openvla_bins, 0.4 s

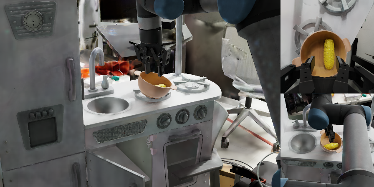R 46 -80 1470, 10 89 45, 81 19 -56, 44. Camera 835, 0 -93 -36

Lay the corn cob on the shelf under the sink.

130 141 135 128 128 129 131
